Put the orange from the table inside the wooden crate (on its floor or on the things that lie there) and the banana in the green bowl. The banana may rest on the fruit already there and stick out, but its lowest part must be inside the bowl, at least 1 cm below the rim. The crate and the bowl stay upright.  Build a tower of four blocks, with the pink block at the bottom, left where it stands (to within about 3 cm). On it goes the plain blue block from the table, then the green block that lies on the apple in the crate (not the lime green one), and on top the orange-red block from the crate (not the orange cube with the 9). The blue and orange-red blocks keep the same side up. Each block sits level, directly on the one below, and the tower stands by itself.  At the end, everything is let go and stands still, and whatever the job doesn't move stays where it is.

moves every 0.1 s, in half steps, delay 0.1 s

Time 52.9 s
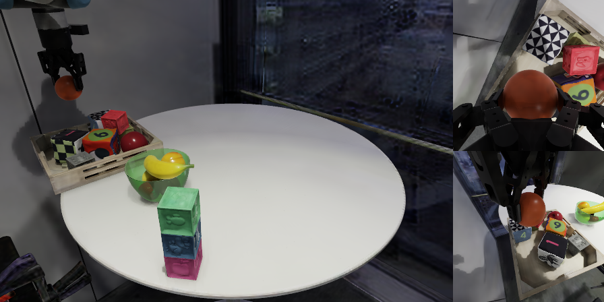C529 R387568467500600500595500468064

R498540499
R498542499
R498542499
R498544499
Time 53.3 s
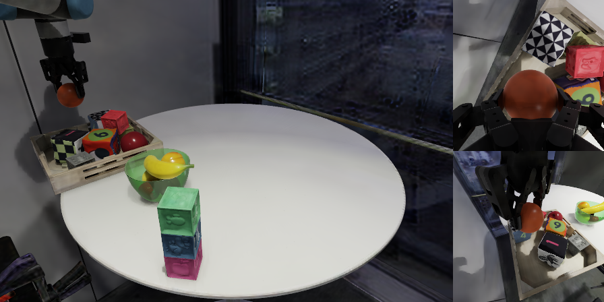C529 R387574467500600500595500468064

R498542499
R498542499
R498542499
R498542499
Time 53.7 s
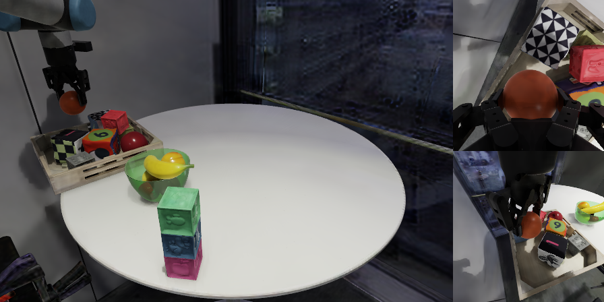C529 R387579467500600500595500468064

R496542499
R496542499
R496544499
R499542497
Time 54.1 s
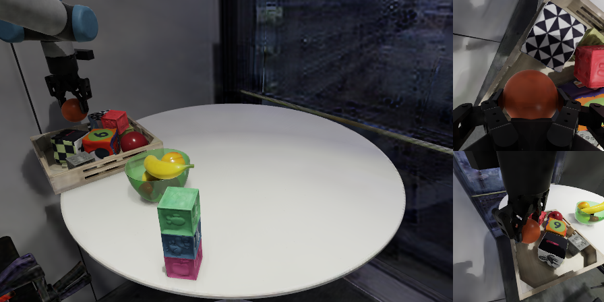C529 R387585467500600500595500468064

R499542497
R499542497
R499544497
R499544497
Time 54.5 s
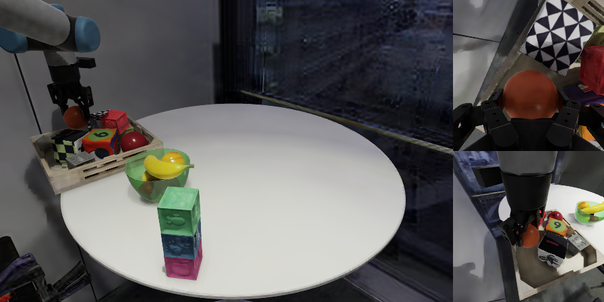C529 R387592467500600500595500468064

R499542497
R499542497
R499542497
R499542496
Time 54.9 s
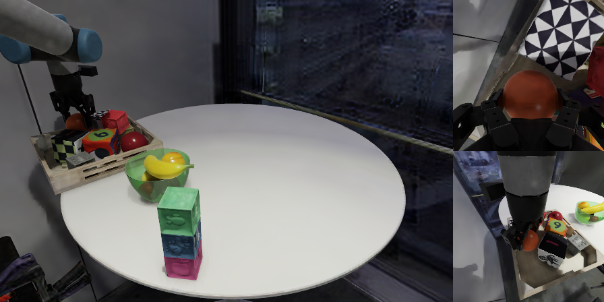C529 R387597467500600500595500468064

R499542496
R499532496
R499526497
R499522497
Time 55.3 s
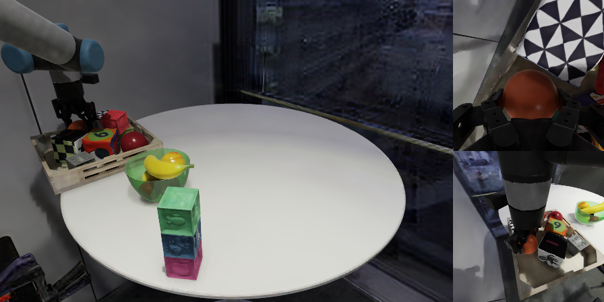C529 R387602467500600500595500468064

R499522497
R499518497
R499512496500500500514
R499510496500500500512
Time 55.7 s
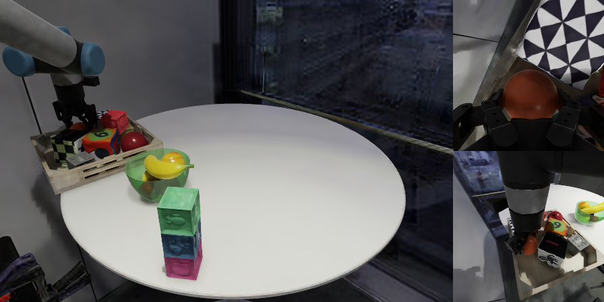C529 R387604467500600500595500468067

R498508495498500499512
R499506497498500499506
R499506497
R500504500
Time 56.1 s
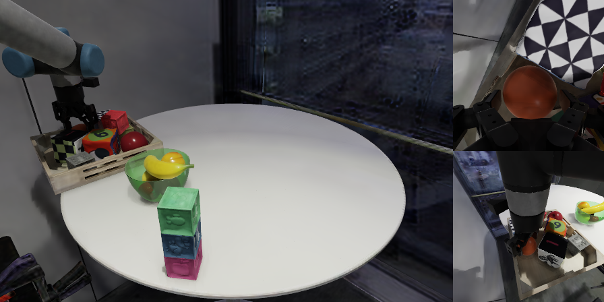C529 R386604467500600500595500468077

hold
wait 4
R500488500
R500476500
R500466500
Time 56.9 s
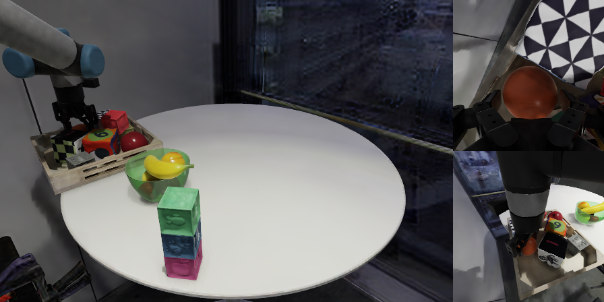C529 R386603467500600499595499468077

R500462500
R499460502
R501458503
R501458503
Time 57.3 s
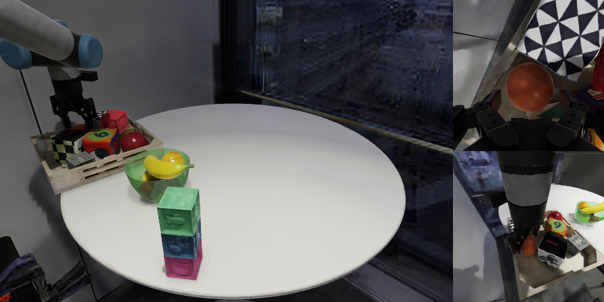C529 R386598467500600499595499468077

R501458503
R501458503
R501458503
R500458500
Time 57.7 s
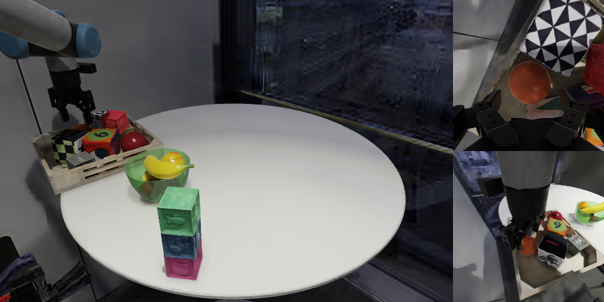C529 R386591467500600499595499468077

R502458501
R501458503
R501458503
R501462503
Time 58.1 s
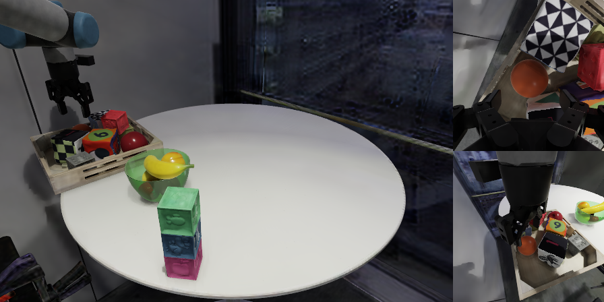C529 R386586467500600499595499468077

R500474500
R501484503
R500490500
R500490500
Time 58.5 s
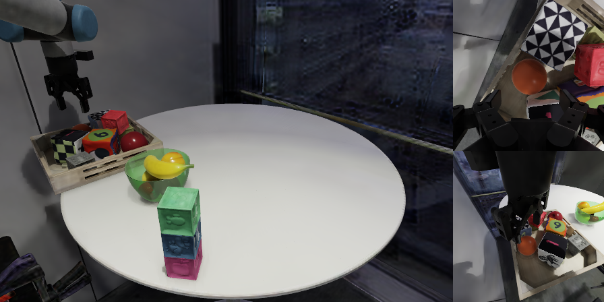C529 R386584467500600499595499468077

R500492500
R500494500
R500496500
hold
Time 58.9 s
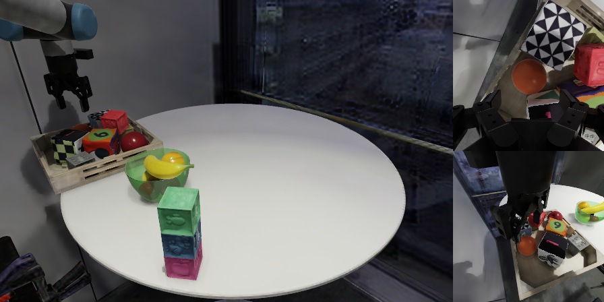C529 R386583467500600500595500468077

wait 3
R535496502504498501500
R614490503510494497500
R685484500515492495500
R679486495513492494500
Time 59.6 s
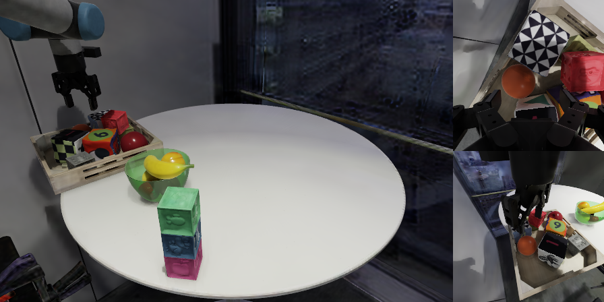C529 R407581467502600506596499472077

R600492494506496496500
R529498496
hold
hold
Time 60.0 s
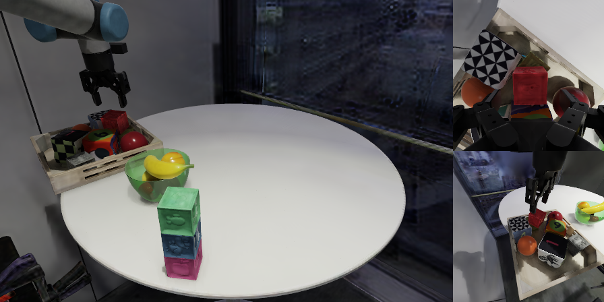C529 R415580467504600507596498473077

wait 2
R502514501
R501526503501498503500
R501536503
R501536503
R503538503
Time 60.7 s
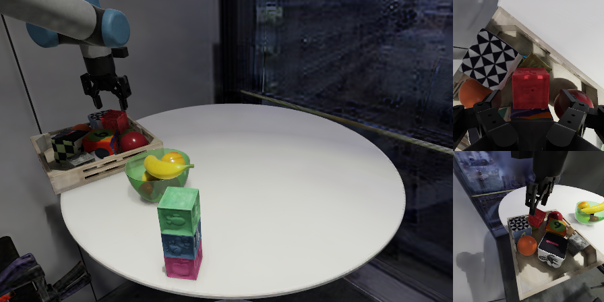C529 R415584467503600508596500474077

R503540503
R502534501
R502526501
R502522501
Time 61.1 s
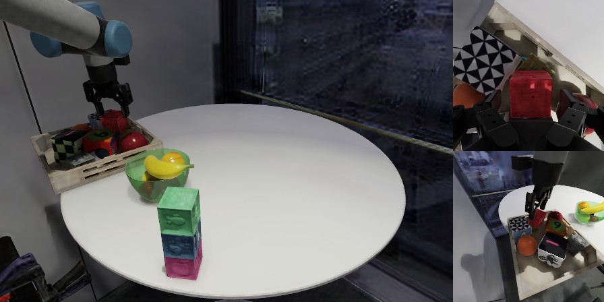C529 R415589467503600508596500474077

R502520501
R501516498
R501510498500500500460
R503510499500500500460
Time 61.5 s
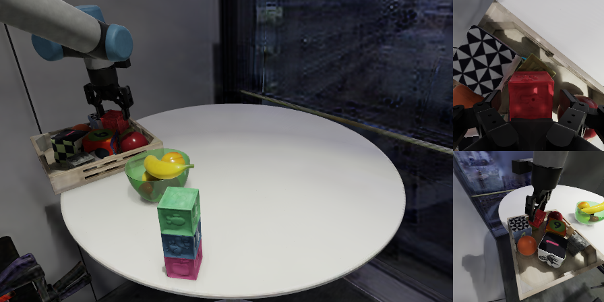C529 R415591467503600508596500474067

R502508501500500500460
R502506501499500502460
R500504500499500502460
R500504500500500500460
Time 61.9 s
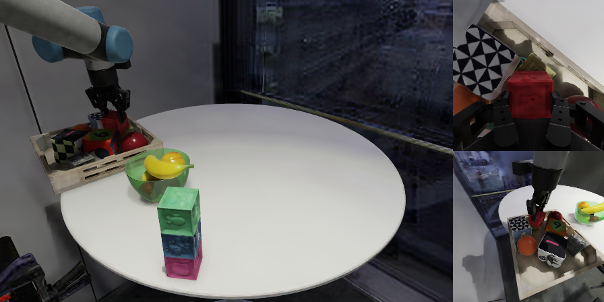C529 R415591468502600508596500474043

R500504500498500499460
R500504500498500499460
R500504500
R500504500
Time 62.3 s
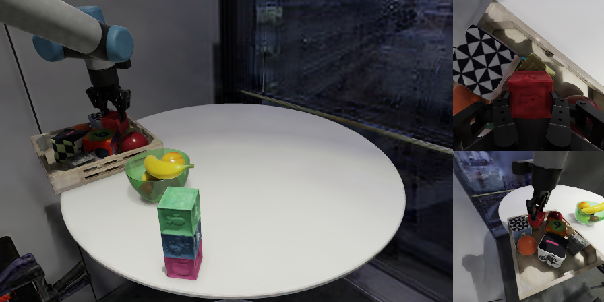C529 R415591468503600508596500474043

R498504499
R498504499
R498492499
R498480499
R498470499
R500466500
R500462500
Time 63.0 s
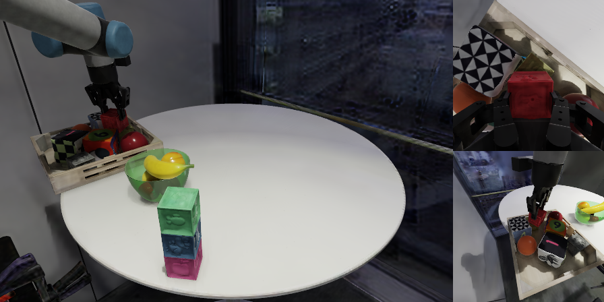C529 R415588467502600507596500474043

R499460502
R499458502
R501464503
R501476503
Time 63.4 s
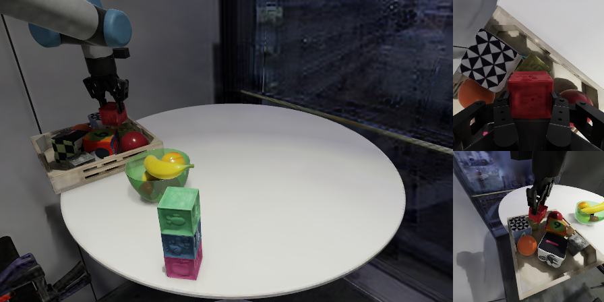C529 R415582467502600507596500474043

R501486503
R499490502
R499492502
R499494502
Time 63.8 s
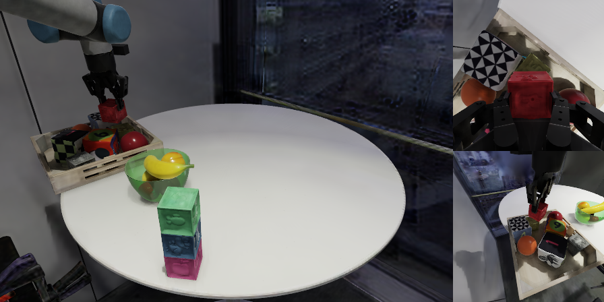C529 R415581467502600507596500474043

hold
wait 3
R514496492500504500490
R552486468500514500490
R608472433499530502490
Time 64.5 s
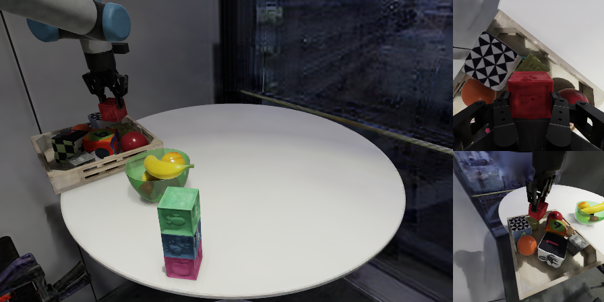C529 R420579465503600508595500469042

R658460387499546504490
R690452346497560503490
R703448306497570503490
R698446272497578503490
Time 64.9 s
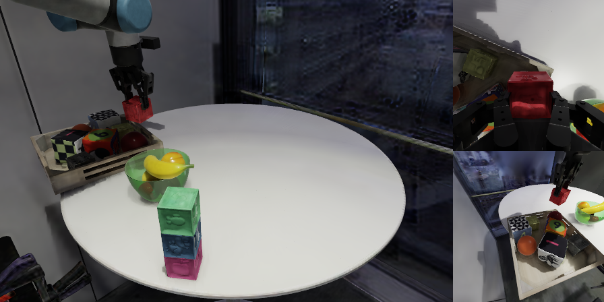C529 R454570437504600505577500436042

R623468343499552504490
R605470330497554503490
R595472303496562505490
R613462226496586505490
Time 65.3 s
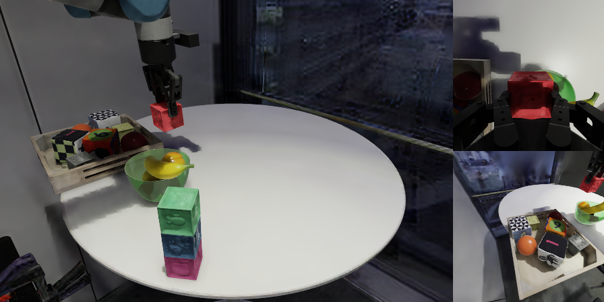C529 R472564408503600502553500415042

R577470236498582506490
R545478261499576504490
R519486292499568504490
R502494332499558504490
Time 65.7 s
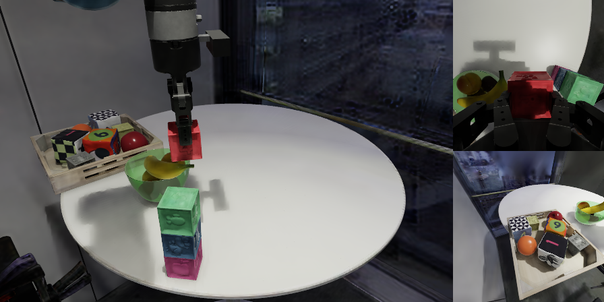C529 R483558364502600500507500400042

R493498374501544504490
R492502423501526503490
R493504466499512502490
R496506492
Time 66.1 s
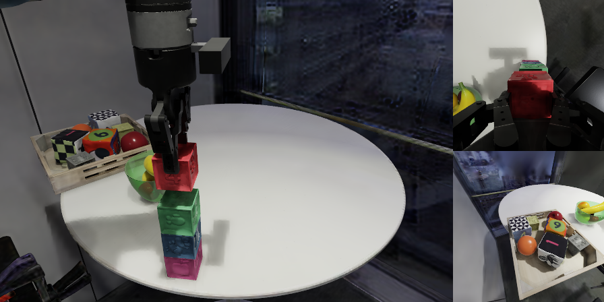C529 R482558347501600500487500401043

R498504499
R501504498
R501504498
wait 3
R500514500
R500526500
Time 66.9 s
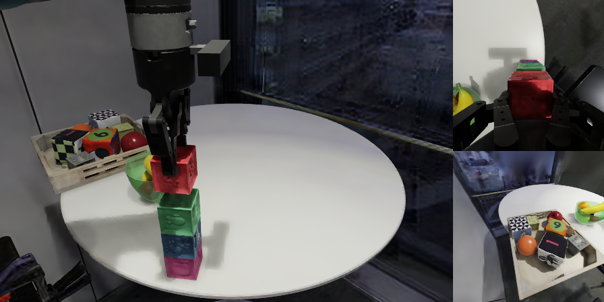C529 R482558347500600499486499401043

R499532502
R499526502
R499520502
R500514500
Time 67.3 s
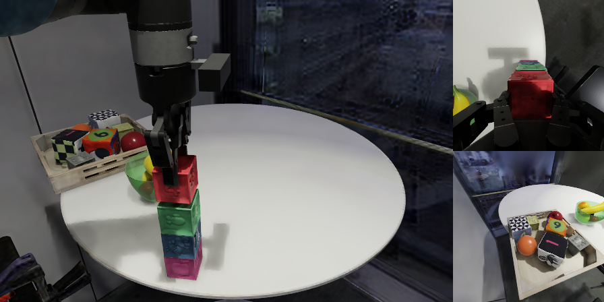C529 R482563347500600499486499401043

R500508500
R500504500500500500527
R500502500500500500527
R500502500500500500527
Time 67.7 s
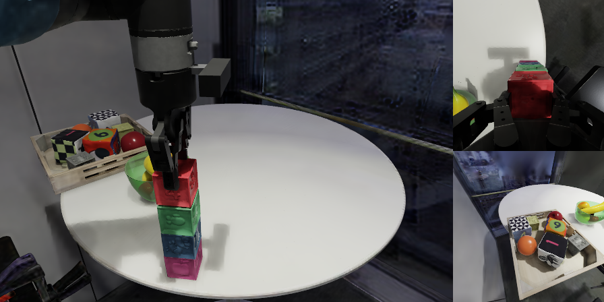C529 R482564347500600499486499401056

R500502500500500500520
R500502500500500500507
hold
hold
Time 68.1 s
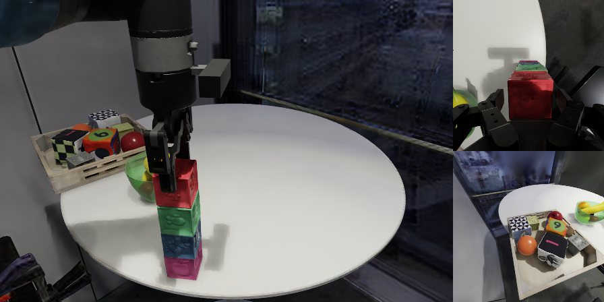C529 R482564347500600499486499401070

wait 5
R500488500
R500476500
R500466500
R500464500
R500462500
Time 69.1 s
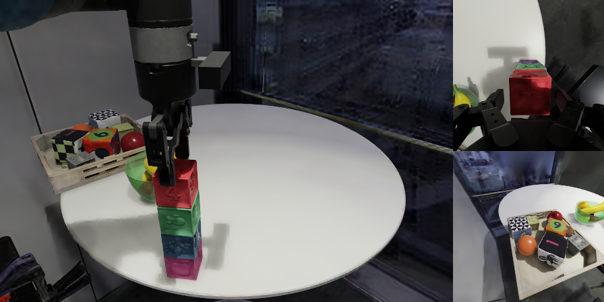C529 R482560347499600499486499401070

R500460500
R500460500
R500460500
R500460500
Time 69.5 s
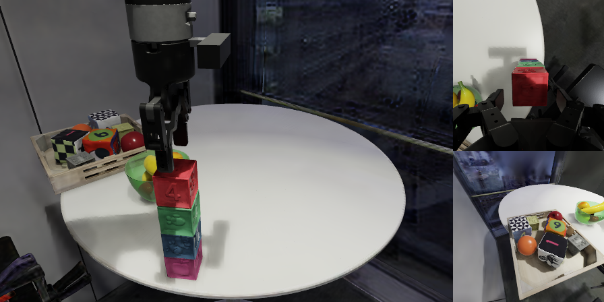C529 R482554347499600499486499401070

R502460501
R502460501
R500462500
R500474500
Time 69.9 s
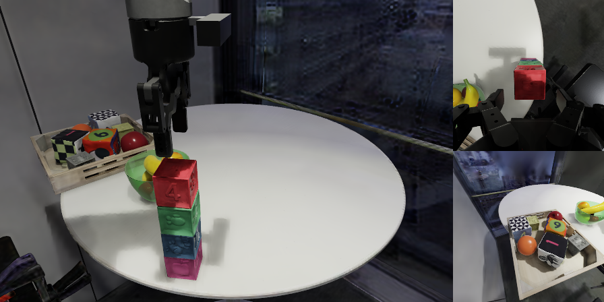C529 R482548347499600499486499401070

R500486500
R500492500
R500494500
R500494500
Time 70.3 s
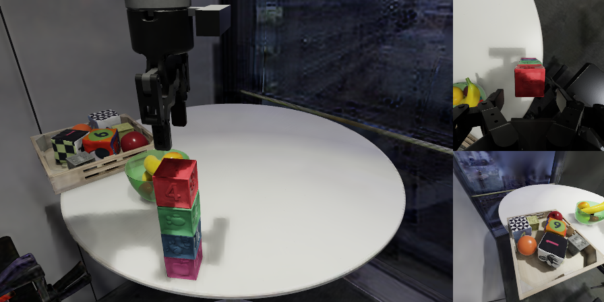C529 R482547347500600499486499401070

R500496500
hold
hold
hold
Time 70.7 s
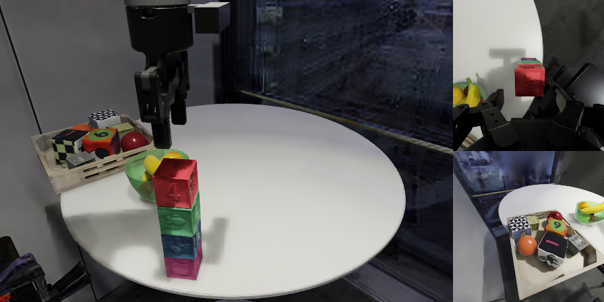C529 R482547347500600499486499401070

hold
hold
hold
hold
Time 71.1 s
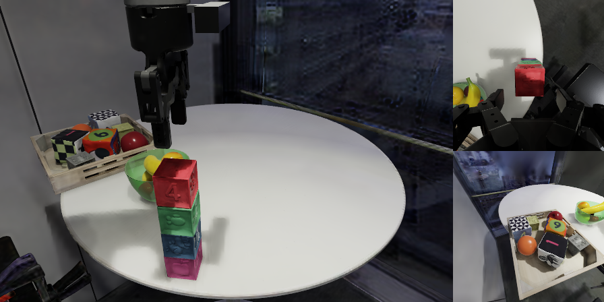C529 R482547347500600499486499401070

hold
hold
hold
hold
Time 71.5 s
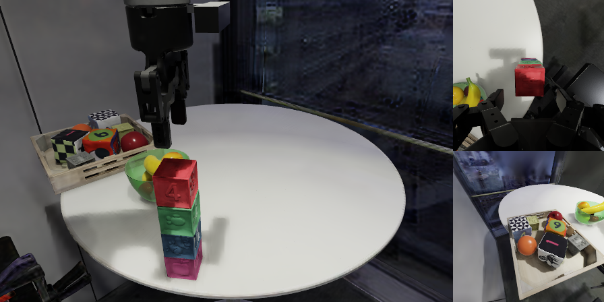C529 R482547347500600499486499401070

hold
hold
hold
hold
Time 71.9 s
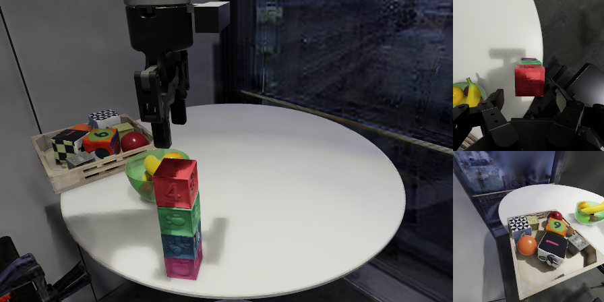C529 R482547347500600499486499401070

done
